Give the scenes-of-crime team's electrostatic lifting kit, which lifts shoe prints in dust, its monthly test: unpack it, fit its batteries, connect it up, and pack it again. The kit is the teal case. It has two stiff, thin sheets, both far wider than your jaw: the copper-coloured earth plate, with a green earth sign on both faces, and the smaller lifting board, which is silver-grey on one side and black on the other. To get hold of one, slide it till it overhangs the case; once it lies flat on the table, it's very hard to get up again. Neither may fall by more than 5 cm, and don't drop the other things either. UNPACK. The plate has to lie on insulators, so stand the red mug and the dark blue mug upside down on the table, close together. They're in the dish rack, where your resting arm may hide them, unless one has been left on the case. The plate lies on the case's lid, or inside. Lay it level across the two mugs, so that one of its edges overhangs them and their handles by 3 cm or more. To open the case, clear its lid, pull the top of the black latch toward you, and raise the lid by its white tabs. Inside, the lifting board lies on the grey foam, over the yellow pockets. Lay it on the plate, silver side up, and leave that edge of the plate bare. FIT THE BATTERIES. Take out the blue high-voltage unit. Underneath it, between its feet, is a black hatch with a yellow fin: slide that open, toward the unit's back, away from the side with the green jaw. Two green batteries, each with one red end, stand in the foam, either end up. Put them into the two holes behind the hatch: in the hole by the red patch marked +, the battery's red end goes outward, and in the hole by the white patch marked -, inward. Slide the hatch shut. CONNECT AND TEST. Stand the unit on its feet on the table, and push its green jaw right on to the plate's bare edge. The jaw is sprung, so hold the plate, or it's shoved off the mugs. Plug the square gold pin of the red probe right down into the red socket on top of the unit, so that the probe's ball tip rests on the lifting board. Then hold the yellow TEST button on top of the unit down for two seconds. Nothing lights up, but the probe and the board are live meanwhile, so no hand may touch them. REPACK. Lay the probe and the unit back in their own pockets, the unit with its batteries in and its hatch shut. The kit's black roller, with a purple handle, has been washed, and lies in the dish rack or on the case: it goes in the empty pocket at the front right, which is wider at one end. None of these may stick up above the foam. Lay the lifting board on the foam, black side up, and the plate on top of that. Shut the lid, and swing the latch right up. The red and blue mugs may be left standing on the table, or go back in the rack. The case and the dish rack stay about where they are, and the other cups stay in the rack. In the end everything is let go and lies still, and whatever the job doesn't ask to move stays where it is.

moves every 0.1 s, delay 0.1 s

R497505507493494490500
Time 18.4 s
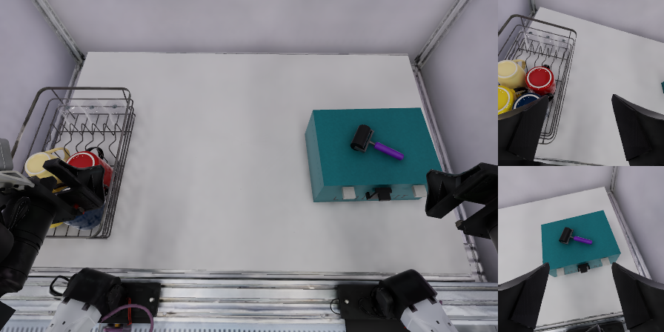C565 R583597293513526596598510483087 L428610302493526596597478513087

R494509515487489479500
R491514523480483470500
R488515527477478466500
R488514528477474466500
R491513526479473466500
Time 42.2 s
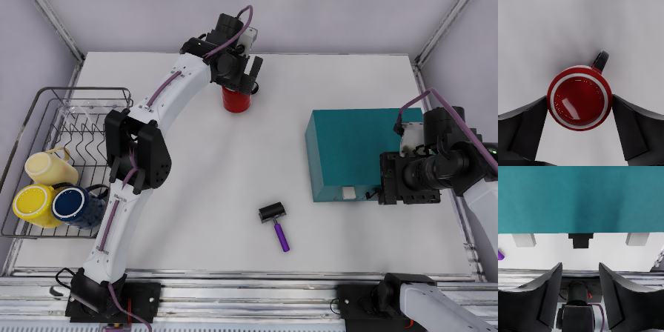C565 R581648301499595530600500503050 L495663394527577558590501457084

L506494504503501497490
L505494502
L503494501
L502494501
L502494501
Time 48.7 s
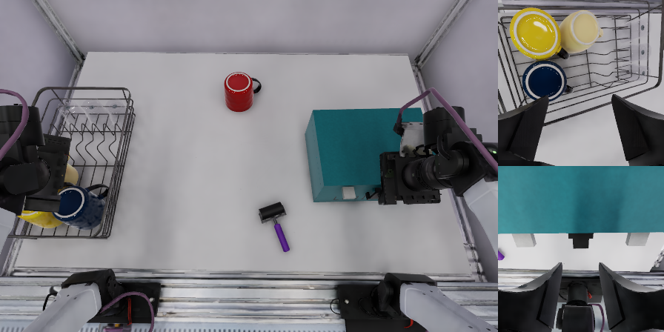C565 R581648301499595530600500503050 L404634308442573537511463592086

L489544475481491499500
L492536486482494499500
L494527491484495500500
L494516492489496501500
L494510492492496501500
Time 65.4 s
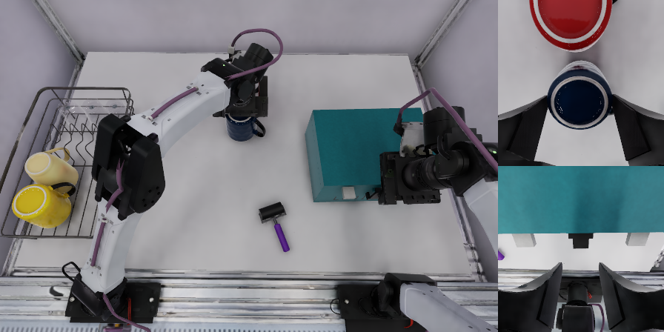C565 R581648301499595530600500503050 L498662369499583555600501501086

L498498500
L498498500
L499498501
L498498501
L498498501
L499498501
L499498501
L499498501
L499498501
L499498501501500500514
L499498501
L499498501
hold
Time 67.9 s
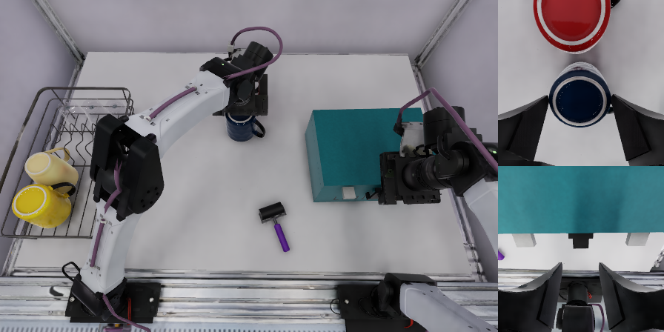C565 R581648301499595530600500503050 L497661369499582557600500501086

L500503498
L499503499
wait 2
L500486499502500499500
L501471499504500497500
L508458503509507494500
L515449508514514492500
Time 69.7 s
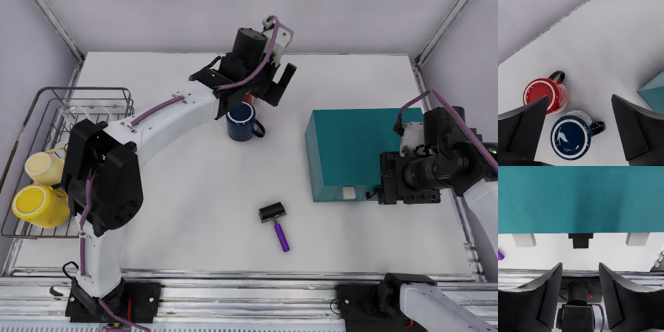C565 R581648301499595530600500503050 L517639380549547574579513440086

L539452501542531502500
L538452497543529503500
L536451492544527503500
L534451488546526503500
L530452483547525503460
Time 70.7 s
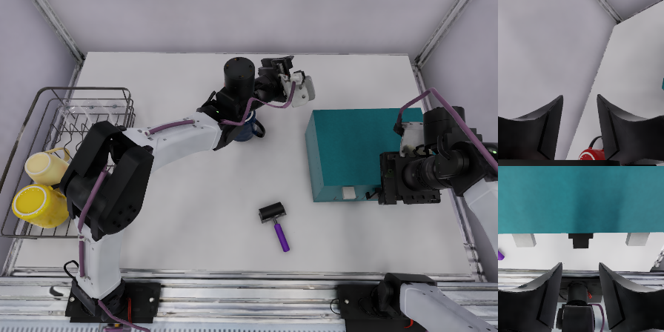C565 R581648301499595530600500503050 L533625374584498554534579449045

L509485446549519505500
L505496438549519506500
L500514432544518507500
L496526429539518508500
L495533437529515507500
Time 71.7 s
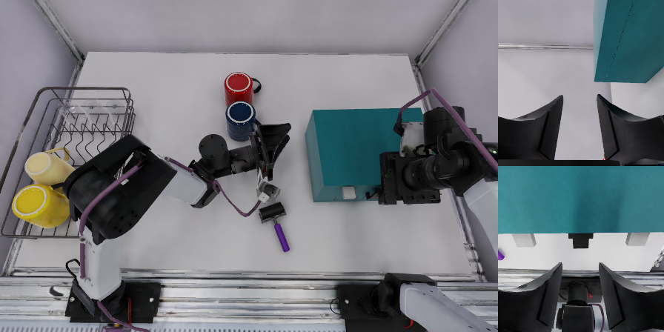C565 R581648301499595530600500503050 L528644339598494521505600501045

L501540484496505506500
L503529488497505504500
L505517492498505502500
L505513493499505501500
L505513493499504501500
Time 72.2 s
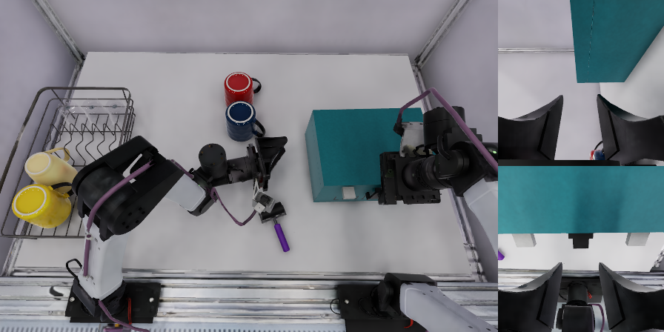C565 R581648301499595530600500503050 L527652336598500519500600499045

L505513493499504501500
L504512494498503501500
L504508496499503501500
L502502498
L501499500
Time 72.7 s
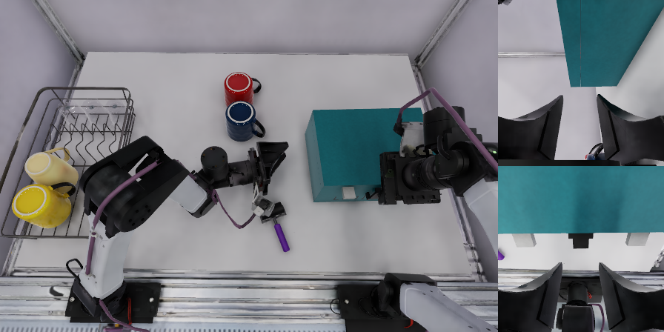C565 R581648301499595530600500503050 L528656334599501516499600498045

L501498501
L501498502
L501498502
L500499502
L500499502
hold
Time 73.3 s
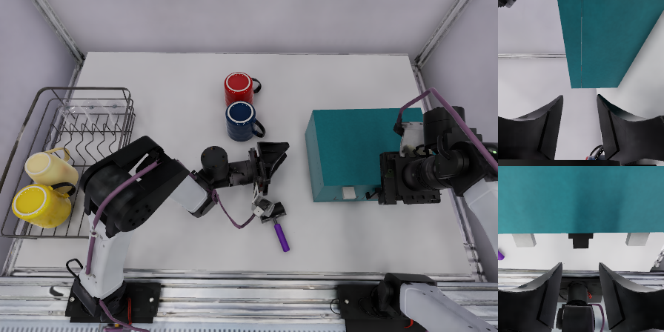C565 R581648301499595530600500503050 L528655334599501515499600498045

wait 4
R500508503
R500514505
R500519506
R499517505
R499515506
R499512507
R500514506
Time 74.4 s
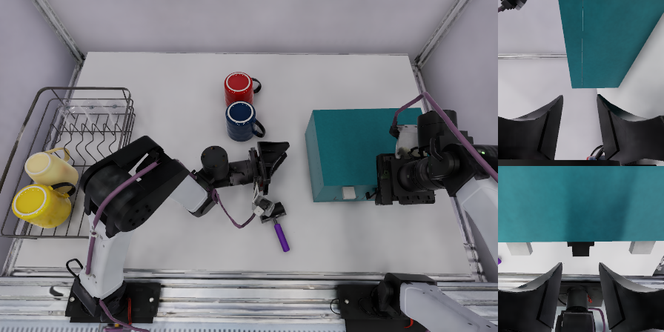C565 R581652302499596530600500503050 L528655334599501515500600499045

R500514505
R499514505
R499513505
R499512504
R499509503
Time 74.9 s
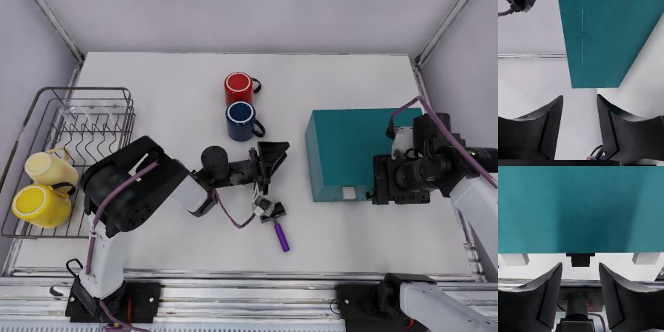C565 R581656303499595530600500503050 L528655334599501515500600499045

R499506502
R499505502
R499505501
R499505500
R500504500
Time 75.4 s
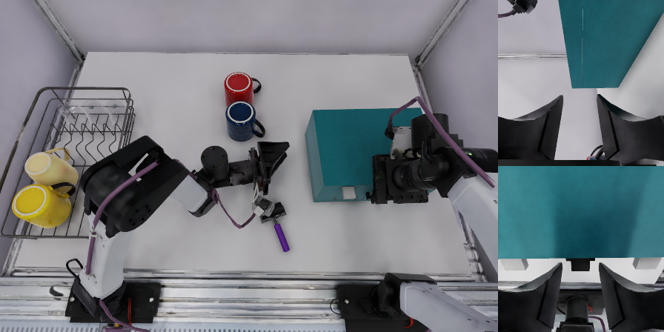C565 R581657304499595530600500503050 L528655334599501515500600499045

R500502500
hold
hold
hold
hold
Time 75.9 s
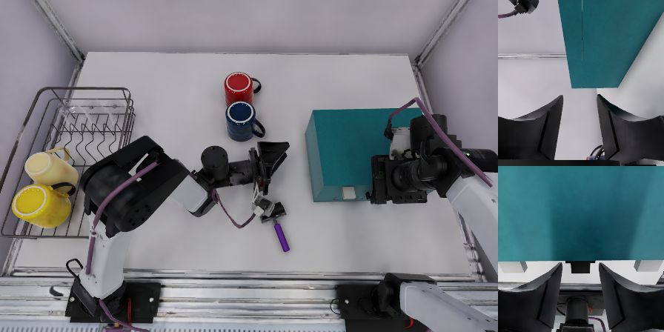C565 R581658304499595530600500502050 L528655334599501515499600498045

R500500499500500500460
R500500499500500500460
R500500499500500500472
R500500500500500500487
R500500500500500500487
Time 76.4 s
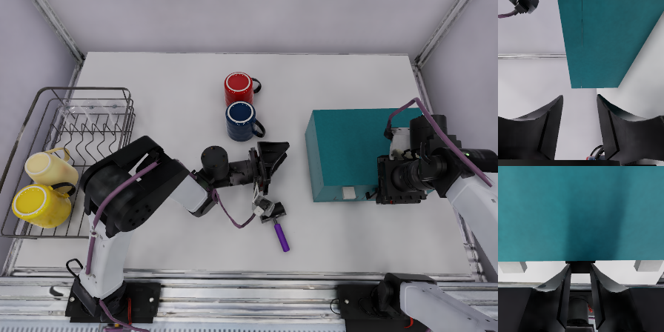C565 R581658304499595530600500502024 L528655334599501515499600498045

R500500500500500500487
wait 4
R500501498507500500490
R500502497514500500490
R500503496520500501490
R500503496521499501490
R499504496520499501490
R499504497520499501490
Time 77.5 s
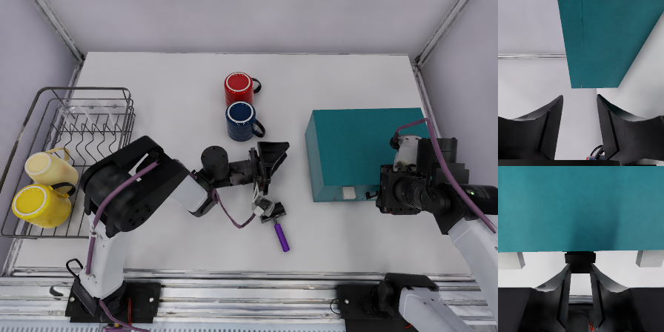C565 R581659303499587550600500502024 L528655334599501515499600498045

R499505497520499501490
R499505497520499501490
R499505498520499501490
R499504498520499501490
R499503499514499501490
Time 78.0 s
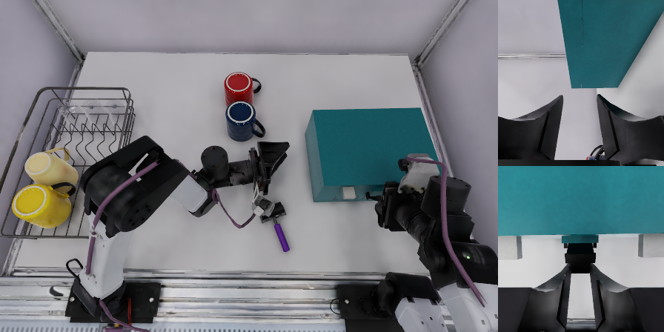C565 R581660302499568573600500502024 L528655334599501515499600498045

R499502501507499501490
hold
hold
hold
hold
hold
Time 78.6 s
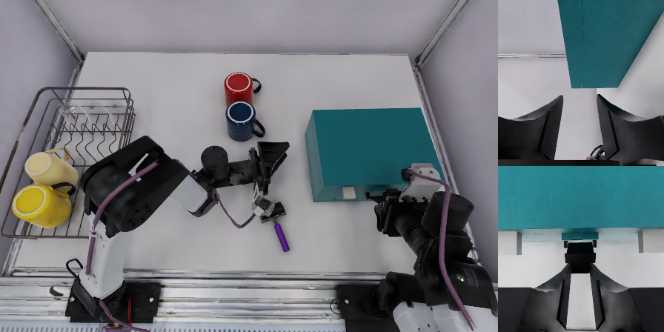C565 R581661301498561579600500502024 L528655334599501515499600498045

hold
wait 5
R499500502500499500523
R499500502500499500523
R499500502500499500520
R500498502
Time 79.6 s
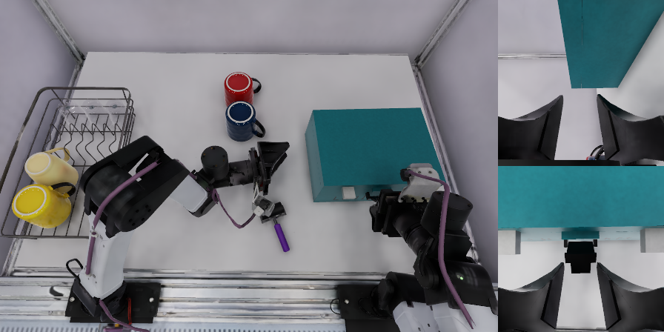C565 R581662301498563578600500502045 L528655334599501515499600498045

R500496503
R500496503
R500496502
R501497501
R501498500
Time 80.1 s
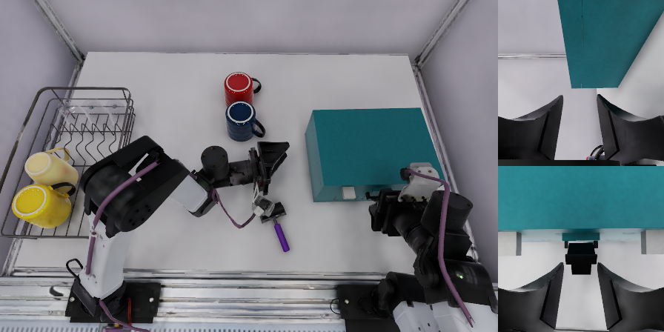C565 R581661302497562578600501503046 L528655334599501515499600498045

R501498500
hold
hold
hold
hold
R500487486501500500500
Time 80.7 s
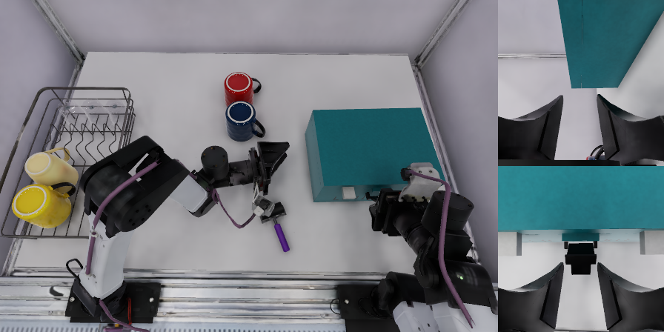C565 R581661302498561579600500503046 L528655334599501515499600498045

R501474471502501500500
R498452474506508503500
R494437484509514506500
R478453499501512510500
R471473509493513512500
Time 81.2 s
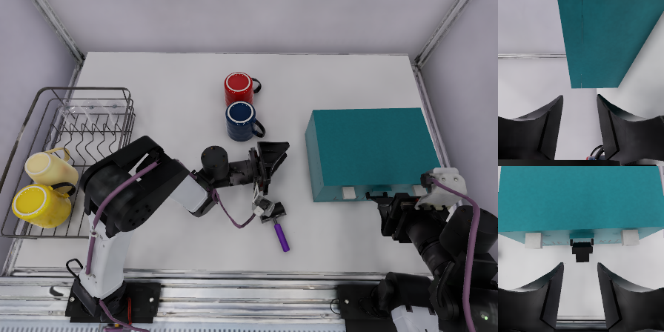C565 R578644297498550587600501501046 L528655334599501515499600498045

R474499511486512507500
R478512510484511501500
R485514506488508497500
R487511505491504495500
R488512509494502495500
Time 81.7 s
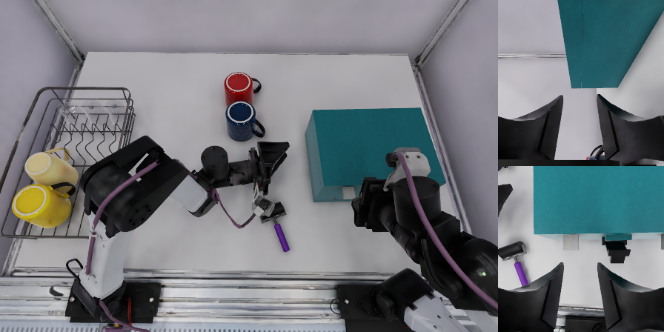C565 R564646300494566575600505503046 L528655334599501515499600498045

R489516513495501495500
R493519522498502497500
R497522528501502498500
R500517522502502499500
R500509514
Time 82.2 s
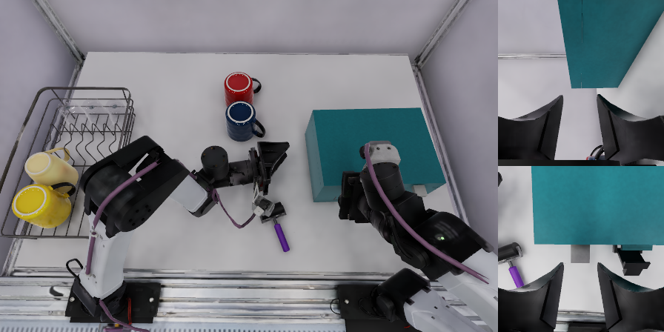C565 R561655305497572569600500504046 L528655334599501515499600498045

R498500508
R499498504
hold
R502501500
R502502499
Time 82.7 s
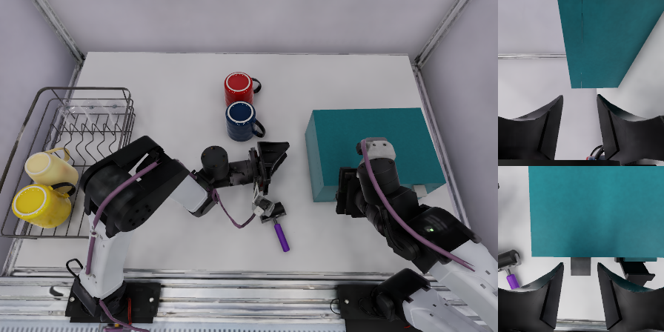C565 R560656308497571570600501504046 L528655334599501515499600498045

R502502499
R502502499
R502501500
hold
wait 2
R501500500500501499464
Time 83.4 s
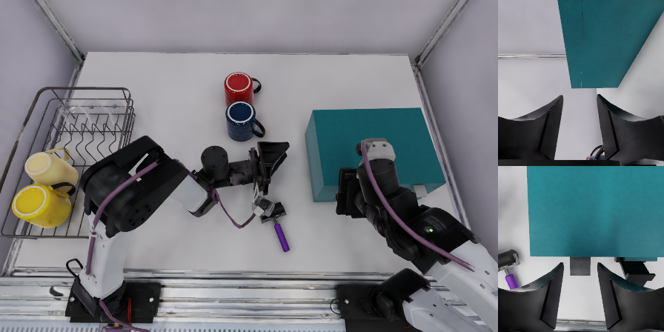C565 R561656307497571570600500504046 L528655334599501515499600498045

R501500500500501500464
R501500500500501500475
R502500500500501499485
R501500500500501499485
R502500500500501499485
R502500500
R502500500
R502500500
R502500500
R502500500
R502500500
R502500500
R502500500
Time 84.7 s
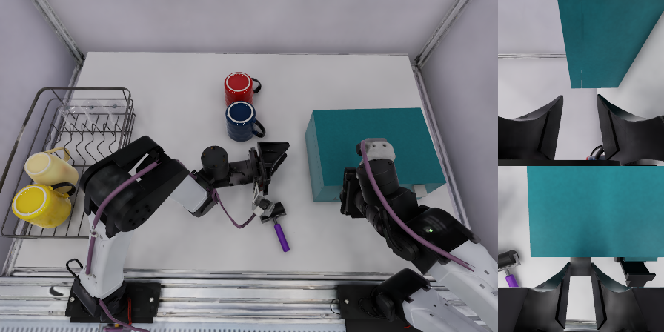C565 R560656307497571570600500504026 L528655334599501515499600498045

R502500500
R502500500
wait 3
R502479503496500499490
R501458506493500499490
R500437512491500500490
R500427518491499501490
R499426526494499502490
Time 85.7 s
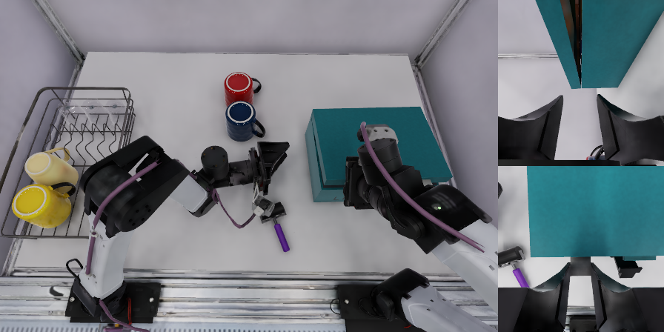C565 R560647308500579562600498503026 L528655334599501515499600498045

R499427532496500502490
R499429540502500503490
R498431546508500503490
R498434554512500504490
R498435561515501504490
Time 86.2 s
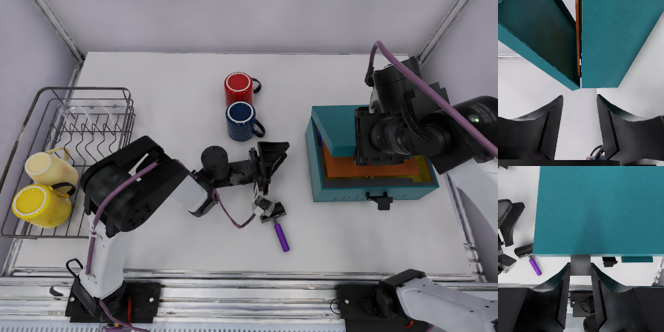C565 R560625318500586551600497505026 L528655334599501515499600498045

R497442563517501505490
R497450564517502505490
R497458561517502506490
R497461564518503506490
R497464568519503506490
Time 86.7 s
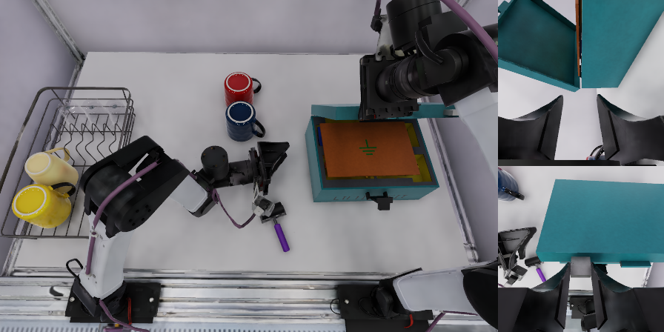C565 R560611333500584555600496506027 L528655334599501515499600498045

R497468569519502505490
R497472572520502505490
R497477572521501505490
R496480572521501505490
R496485576521500504490
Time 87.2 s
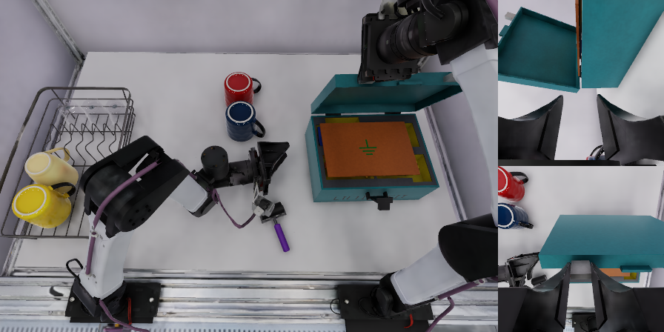C565 R559604349499577564600498504027 L528655334599501515499600498045

R496490577520500504490
R496495574518499503490
R496498555513499503490
R497501547511498503490
R497503539509498502490
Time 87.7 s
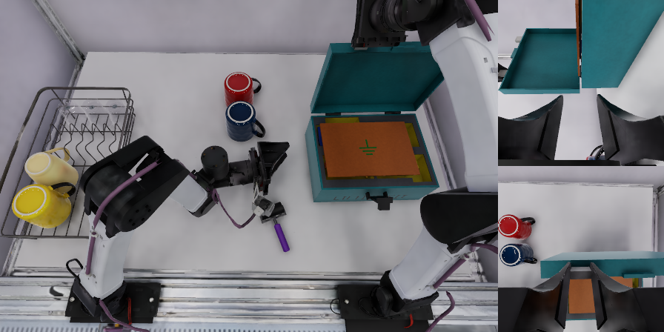C565 R559601370500565576600498502026 L528655334599501515499600498045

R497503538509497502490
R497504537508497502490
R497504533507497502490
R497504528506497502490
R497504524505497502490
